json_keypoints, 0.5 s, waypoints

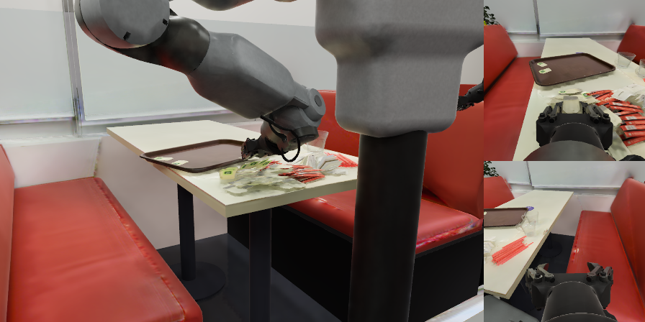R 300 -453 137, 76 30 -57, 38 -93 2, 89. L 254 209 74, 89 -1 -46, 1 -100 4, 39. Camera -617 567 288, 91 -35 -23, -36 -93 -1
{"right": {"points": [207.9, -488.8, 205.0, 278.9, -402.0, 135.7, 320.3, -503.2, 137.5]}, "left": {"points": [147.9, 209.8, 129.7, 254.4, 179.2, 75.0, 253.9, 238.1, 72.8]}}

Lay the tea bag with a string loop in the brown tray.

{"left": {"points": [193.6, 238.5, 147.0, 292.6, 204.4, 82.8, 307.5, 250.2, 102.5]}}
